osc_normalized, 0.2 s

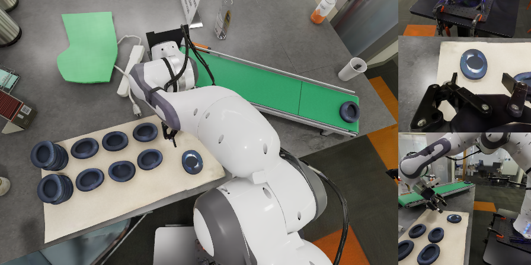R 495 175 84, -67 -24 -70, -33 95 0, 88. Camera 291 202 818, 32 -9 -94, -1 -100 9

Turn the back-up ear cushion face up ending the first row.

[-0.059, -0.029, -0.124, -0.038, 0.111, 0.000, -1.00]
